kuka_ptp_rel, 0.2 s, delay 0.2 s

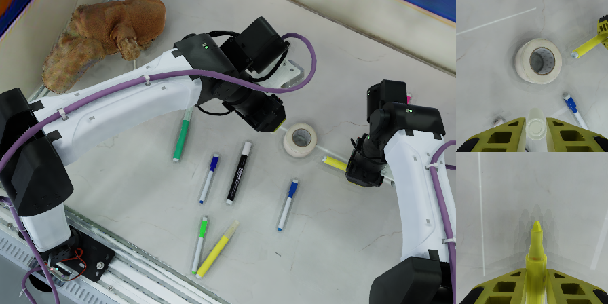R joints 21 136 119 -75 7 107, 428 -164 35, -2 -13 -99, -100 -8 3, 14. L joints -26 113 97 -48 20 -9, 407 47 133, 21 -48 -85, -39 -84 37, 13. Camera 148 2 758, 24 13 -96, 48 -88 0

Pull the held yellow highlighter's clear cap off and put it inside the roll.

R: PTP_REL {A1 0.02, A2 -0.17, A3 0.08, A4 -0.14, A5 -0.03, A6 -0.29}
R: GRIP(0.0)
L: GRIP(0.0)
